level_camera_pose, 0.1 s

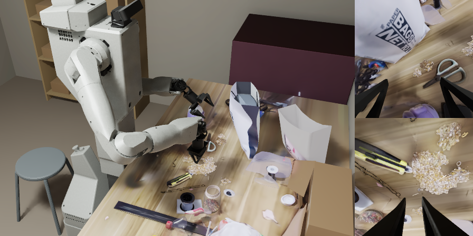R 101 1243 1443, 1 100 0, 52 -1 86, 28. L 170 1154 1756, 75 62 -24, -57 43 -70, 90. Camera 1347, 0 56 83, 100 0 0
R525811611501600500552499586028 L543788689575562476443543430090

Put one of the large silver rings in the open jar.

R527813620500600500551500586027 L542789689575562476443543430089
